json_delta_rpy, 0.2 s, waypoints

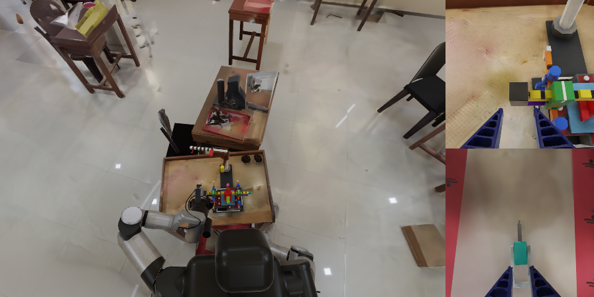R 198 -20 -170, 11 47 -88, 98 -18 2, 18. L 405 133 193, 73 -6 -68, -4 -100 4, 32. Camera 51 19 1338, 50 -1 -87, -4 -100 -2

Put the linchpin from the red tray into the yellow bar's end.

{"right": {"position": {"x": 0.7, "y": 3.0, "z": 2.1}, "rotation": {"roll": 0.4, "pitch": -0.1, "yaw": 0.0}, "grip": 0.00}, "left": {"rotation": {"roll": 0.0, "pitch": 0.1, "yaw": 0.0}, "grip": 0.32}}
